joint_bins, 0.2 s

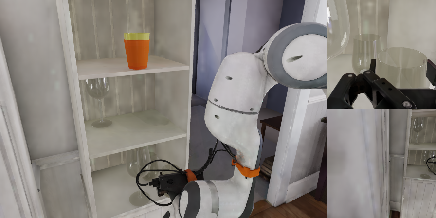R joints 20 24 10 -146 -123 95 -12, 542 67 105, 88 -46 -7, -46 -89 3, 73. Camera 23 559 631, 70 -62 -35, -66 -75 0

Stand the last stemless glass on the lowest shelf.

125 130 125 133 124 132 128 95
